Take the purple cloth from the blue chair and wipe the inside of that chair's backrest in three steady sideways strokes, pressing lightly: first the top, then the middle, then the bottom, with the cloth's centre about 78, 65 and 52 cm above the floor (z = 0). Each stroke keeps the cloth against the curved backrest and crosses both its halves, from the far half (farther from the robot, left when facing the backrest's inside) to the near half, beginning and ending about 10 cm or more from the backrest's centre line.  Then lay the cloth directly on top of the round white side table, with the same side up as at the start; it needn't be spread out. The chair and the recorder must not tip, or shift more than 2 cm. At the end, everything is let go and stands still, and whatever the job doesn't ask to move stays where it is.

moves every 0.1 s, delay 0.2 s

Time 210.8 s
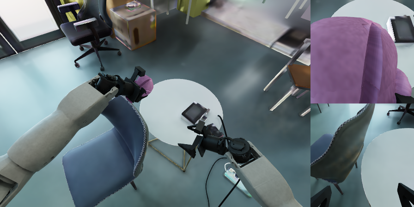C553 R532654321425547547553500585089e615641196 L491640372555571545566496425050e399616260 E500553

L577596572490496519500e604485585
L559605557490497519500e595488568
L541599543492497517500e582490552
L525589532493497515500e569493538
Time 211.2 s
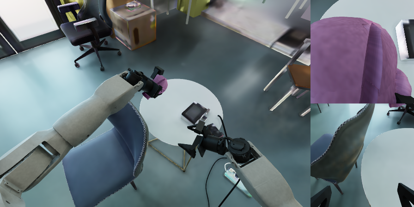C553 R532654321425547547553500585089e615641196 L509657387548578539567495426050e417615278 E500553

L512570523495497512500e552495526
L502548515497497508500e535496516
L496526509498497505500
L491516507498498503500
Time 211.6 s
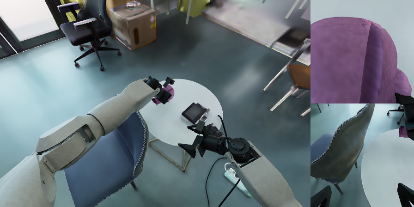C553 R532654321425547547553500585089e615641196 L519684394537587534568499427050e437613289 E500553

L487516509499497504500
L490518506499497504500
L493513503499498503500
L496506502
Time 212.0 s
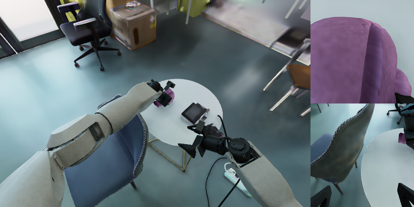C553 R532654322425547547553500585089e615641196 L519691396534588532570499428050e442613291 E500553

L493502504
L490503504
L489503504
L490502504
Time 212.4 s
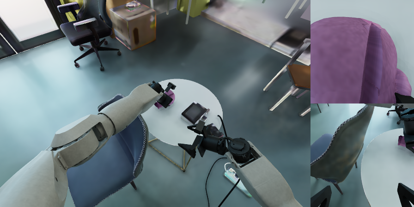C553 R532654322425547547553500585089e615641196 L520693395534589531569499428050e444614291 E500553

L492502503
L494501502
L496501502
L498501501
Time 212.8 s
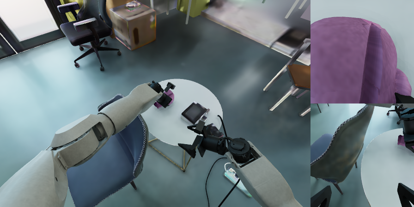C553 R532654322425547547553500585089e615641196 L519693396533589531570499428050e445613291 E500553

hold
hold
hold
L499502500
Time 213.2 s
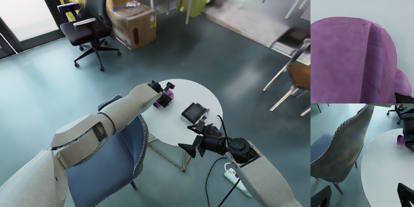C553 R532654322425547547553500585089e615641196 L519693396532589531570500429050e445613291 E500553

hold
L500501500500500500540
L500502500500500500540
L500502500500500500528
L500501500500500500508
hold
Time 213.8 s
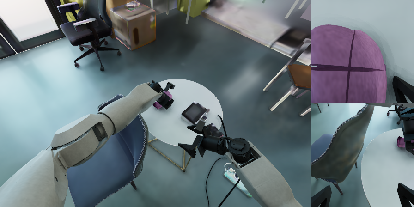C553 R532654322425547547553500585089e615641196 L518693396532589531570500429085e445613291 E500553

hold
hold
L499490499501500498500
L498480498502500497500
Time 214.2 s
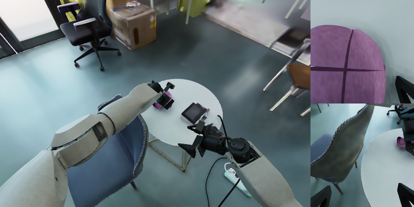C553 R532654322425547547553500585089e615641196 L518693396532589531570500429089e444613291 E500553

L495467497504500496500
L491461497504499496500
L491458495504500495500
L492459495504500495500
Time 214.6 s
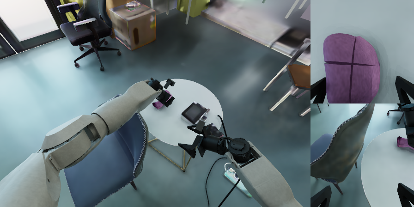C553 R532654322425547547553500585089e615641196 L518683396535587536570501428089e438613290 E500553

L493461493504500495500e469491495
L493461493504500495500e470489496
L494477496503500497500
L495490502
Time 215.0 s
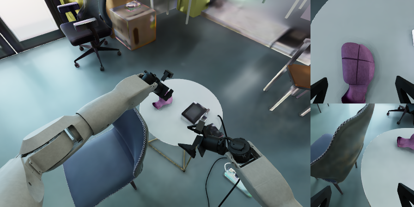C553 R532654322425547547553500585089e615641196 L516666393542582540570499429089e427611288 E500553

L498501501
L502501499
L502501499
L502501499
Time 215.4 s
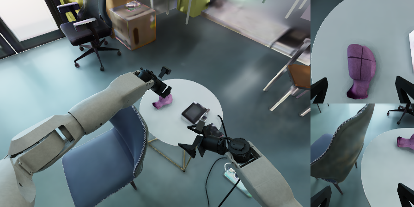C553 R532654322425547547553500585089e615641196 L514661394542580543571501429089e422609287 E500553

L501502499
L501502499
L501501499
hold
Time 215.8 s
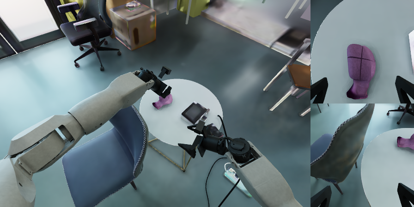C553 R532654322425547547553500585089e615641196 L514661394542580543571500429089e422609287 E500553

hold
hold
hold
hold
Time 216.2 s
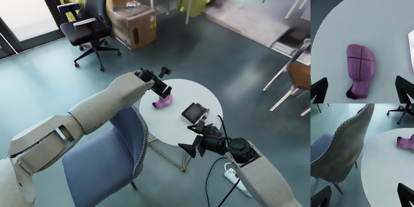C553 R532654322425547547553500585089e615641196 L514661394542580543571500429089e422609287 E500553

hold
hold
hold
hold
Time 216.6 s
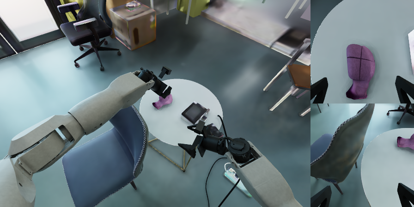C553 R532654322425547547553500585089e615641196 L514661394542580543571500429089e422609287 E500553

done
